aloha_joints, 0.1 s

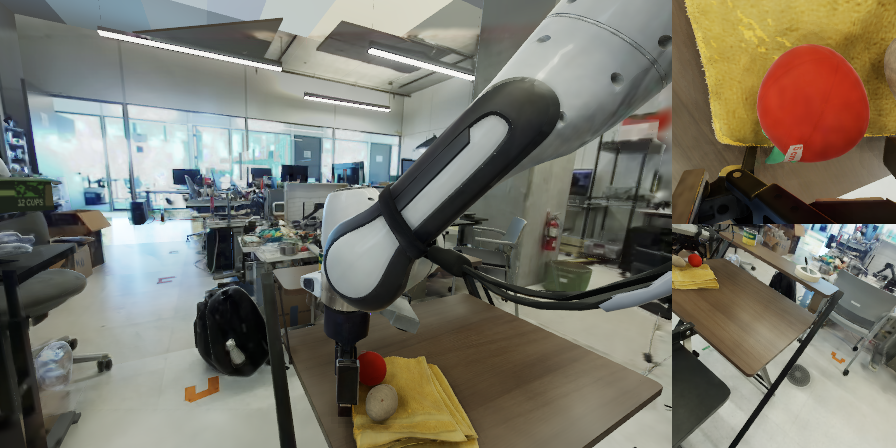R joints 26 64 1 -77 -2 141 -38, 629 330 10, -2 0 -100, -91 40 2, 89. Camera 266 513 372, 90 -39 -17, -39 -92 3
[0.458, 1.108, 0.020, -1.350, -0.029, 2.452, -0.667, 1.00]

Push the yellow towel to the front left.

[0.453, 0.992, 0.019, -1.574, -0.045, 2.567, -0.714, 1.00]
